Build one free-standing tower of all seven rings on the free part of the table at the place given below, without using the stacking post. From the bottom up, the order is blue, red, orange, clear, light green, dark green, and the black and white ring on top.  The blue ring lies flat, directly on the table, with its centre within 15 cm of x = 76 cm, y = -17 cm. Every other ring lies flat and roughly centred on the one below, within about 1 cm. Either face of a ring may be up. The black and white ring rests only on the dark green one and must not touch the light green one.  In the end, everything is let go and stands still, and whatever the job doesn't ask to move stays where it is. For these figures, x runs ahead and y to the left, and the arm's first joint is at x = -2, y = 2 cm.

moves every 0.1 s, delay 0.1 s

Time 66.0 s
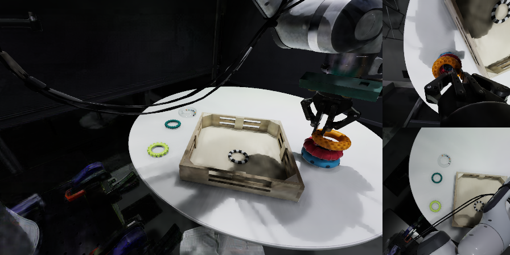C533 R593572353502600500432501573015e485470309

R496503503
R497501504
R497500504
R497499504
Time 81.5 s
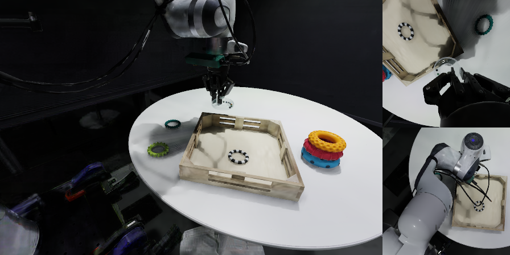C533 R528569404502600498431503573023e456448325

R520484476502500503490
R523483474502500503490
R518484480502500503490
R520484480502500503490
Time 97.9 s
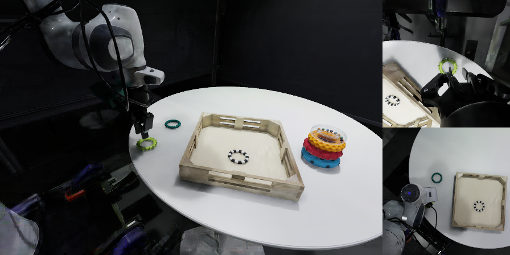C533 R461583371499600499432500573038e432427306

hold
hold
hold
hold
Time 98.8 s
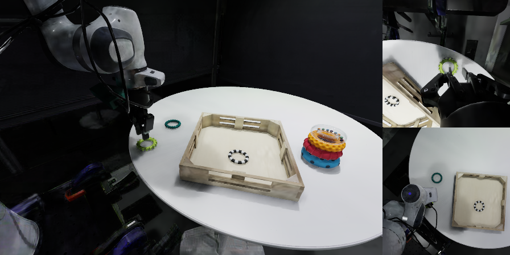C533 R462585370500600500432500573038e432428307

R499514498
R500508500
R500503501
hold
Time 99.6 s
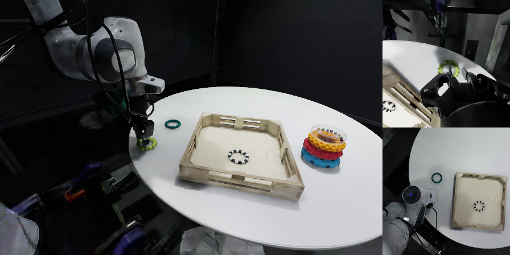C533 R461589370500600500432500573036e435430311

R501500500500500500465
R500500500500500500474
R500500500500500500483
R500500500500500500485
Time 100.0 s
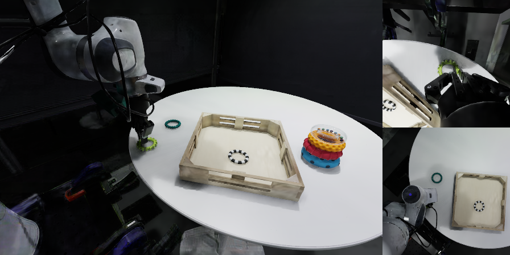C533 R462589370500600499432500573014e434430311

R500500500500500500486
R500500500500500500486
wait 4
R501481499
R503463499
R517446497
R530435493
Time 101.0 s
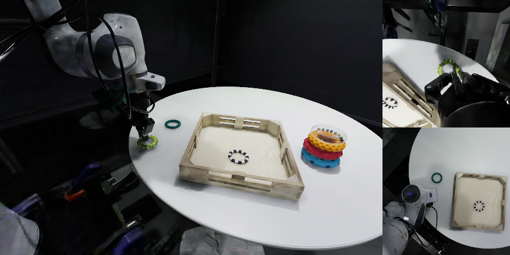C533 R463586371501600500432501573014e433428308

R539444490
R543460487
R543476486
R530488489499499503490
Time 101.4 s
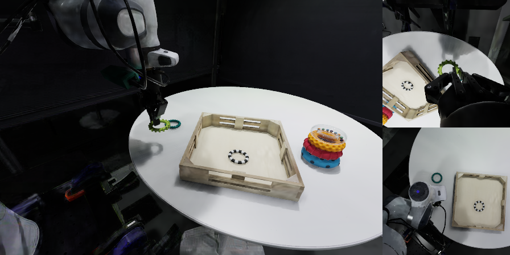C533 R476571370503600500432502574014e429424298

R531493491499498503490
R533494494499498504490
R539494494499498504490
R532497496499499504490
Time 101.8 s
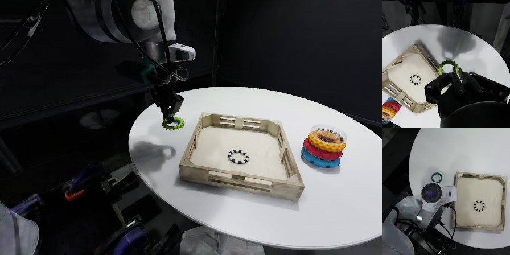C533 R485568367503600500432502573014e430424296

R534497496499499504490
R535497496499499504490
R540496496500499504490
R532497497500499503490
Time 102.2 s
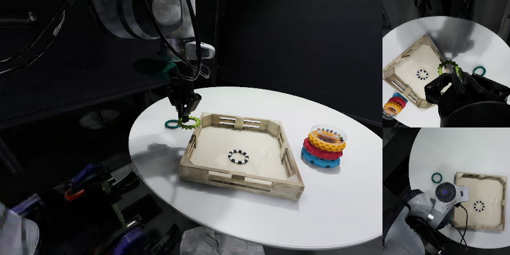C533 R498566365503600500432502574014e435425298

R533497497500499504490
R535497497500498504490
R540496497500498504490
R532497498500498504490
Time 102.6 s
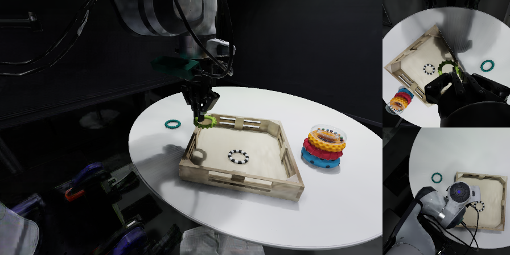C533 R510564363503600500432502574014e439427299

R533498498500499504490
R535498499500499504490
R540496498500498504490
R532497499500498504490
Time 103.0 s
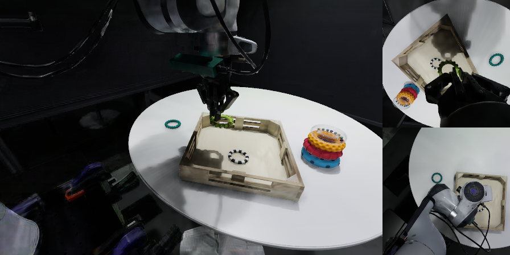C533 R522563362503600499432503574014e443429301

R534497499500498504490
R536497500501499504490
R540497499501499504490
R532498500501498504490
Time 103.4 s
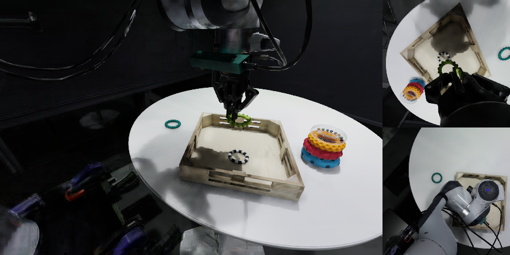C533 R533561360504600499433503574014e448431303

R534498500501498504490
R536498501501498505490
R541496501501498505490
R533498501502498504490
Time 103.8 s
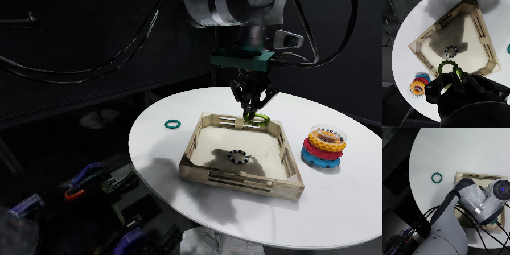C533 R543560358504600498432504574014e453434304

R535498501502498504490
R536498501502498504490
R541496501502498504490
R533498503502499504490
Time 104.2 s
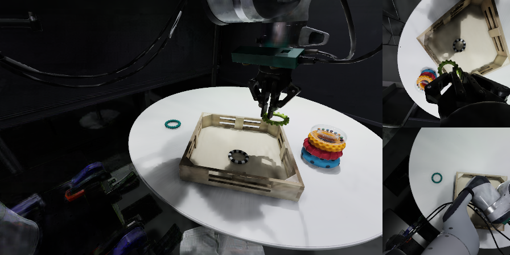C533 R557558356504600498432504574014e460439306

R535498503502499505490
R537498503502498505490
R542497502502498504490
R534498503503498504490
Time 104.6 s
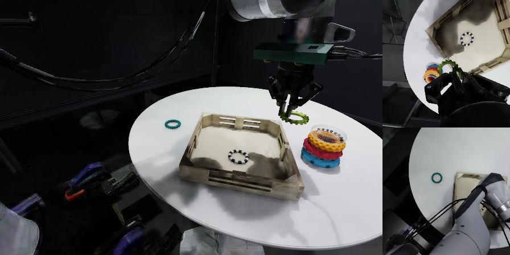C533 R568556355503600497433504574014e466444307

R536499503503498504490
R538500503503498504490
R541499504503498504490
R535500504503498504490
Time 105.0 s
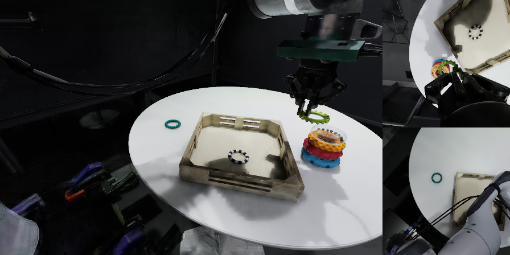C533 R579555353503600497433504574014e472450308

R530507505503497504490
R524513506503497504490
R519515507503497504490
R515515507503498504490
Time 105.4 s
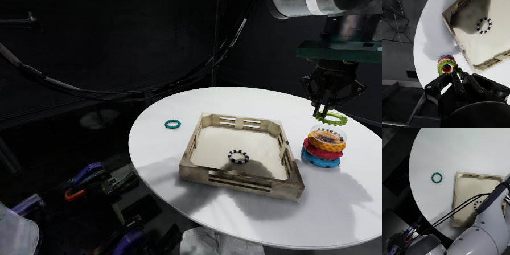C533 R589556352503600497433504574014e478458309

R512512507504498504490
R509509506504498504490
R506506506504498503490
R503506506504498503490
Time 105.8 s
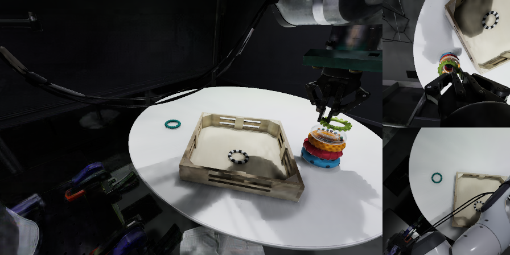C533 R593560352503600496433505574014e482464310

R500507506504497504490
R498507506504497504490
R497507506504498504490
R496506505504498504490
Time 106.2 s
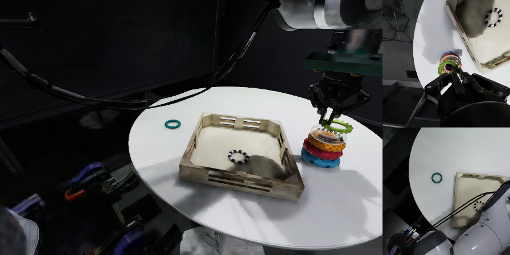C533 R594562352503600496433505574014e483467310

R496504505504498503490
R497502505504498503490
R497501506504498503490
R497501506504498503490
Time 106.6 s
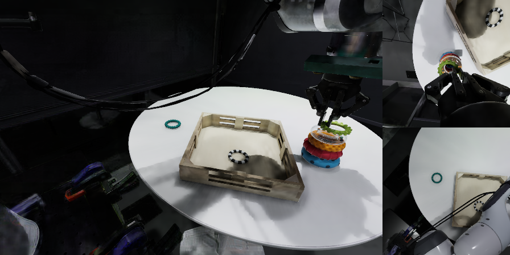C533 R594563352502600496433504574014e483467310

R497501506504498503490
R497501504503498503490
R498501502502499502490
R498500502
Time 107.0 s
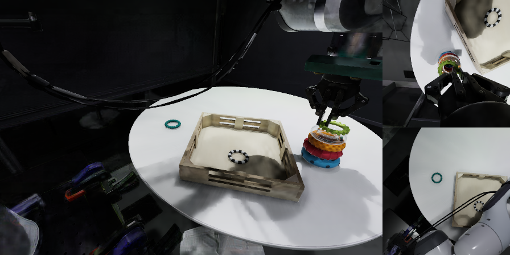C533 R594563353501600498432502573014e484468310

R498500502
R498500502
hold
hold
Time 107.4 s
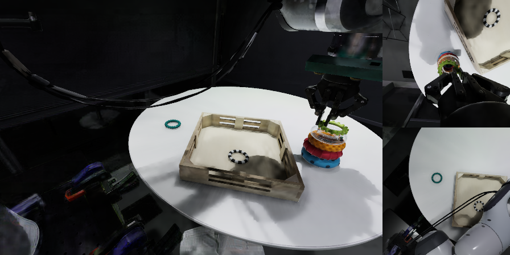C533 R593563353500600499431500573014e484468310

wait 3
R499501499
R498501500
R498501500
R498501500
R498501500500500500524
R498501499500500500524
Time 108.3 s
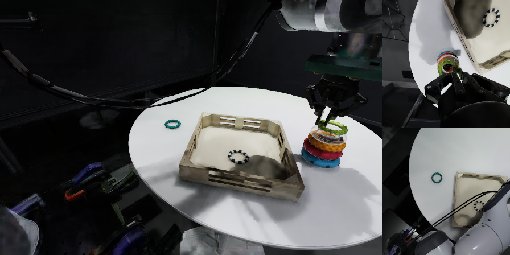C533 R593563354500600500431500573014e484468310

R498501499500500500523
R498501499500500500515
R498501499500500500507
hold
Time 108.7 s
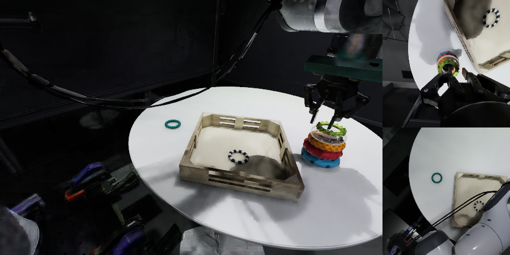C533 R593563353499600500431500573038e484468310

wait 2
R500498500
R501498500
R500498500
hold
